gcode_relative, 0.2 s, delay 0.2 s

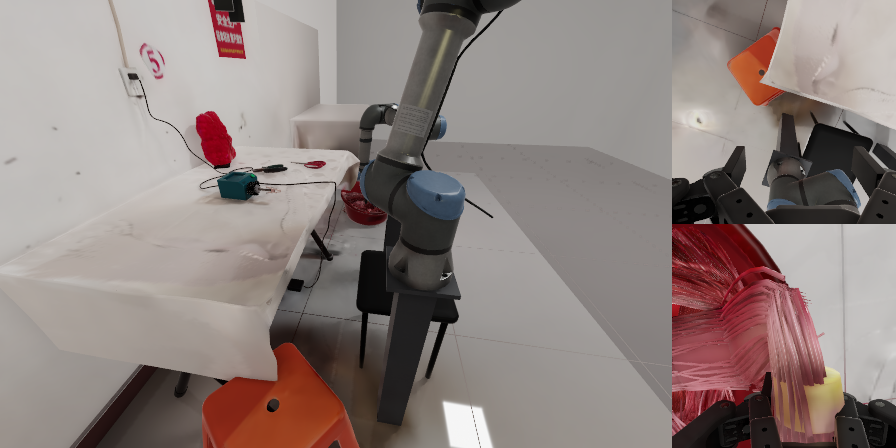R 191 -935 244, 8 11 -99, 12 99 12, 39. L 334 512 1215, 0 0 -100, 31 -95 0, 86. Camera 121 932 1159, 14 -84 -52, -99 -16 0

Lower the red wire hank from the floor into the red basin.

T1 G91 G1 X-0.9 Y-4.1 Z-1.4 A-0.7 B0.5 C0.1 S0.0
T2 G91 G1 X0.0 Y0.0 Z0.0 A0.0 B0.0 C0.0 S86.7
